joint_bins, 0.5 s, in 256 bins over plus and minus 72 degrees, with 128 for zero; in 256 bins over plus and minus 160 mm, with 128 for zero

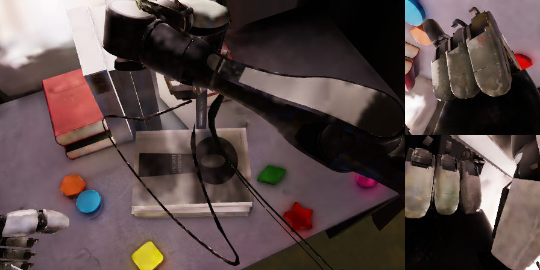R joints 6 -111 116 -62 -96 28, 587 -116 232, 48 22 -85, -38 92 2, 29, tips 39 100 71, 42 46 76, 25 77 8, 41 75 -4, 54 73 -18. L joints 17 -52 72 7 60 -33, 423 220 107, 33 -84 -43, 24 52 -82, 53, tips 35 -110 79, 35 -31 82, 24 -73 13, 39 -71 1, 54 -71 -12. Camera 176 39 738, 43 -20 -88, -42 -91 0

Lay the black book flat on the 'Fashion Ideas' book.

128 129 127 128 128 128 29 128 128 128 128 128 128 128 128 128 128 128 128 128 128 128 128 128 128 128 128 128 156 128 128 128 128 128 128 128 128 128 128 128 128 128 128 128
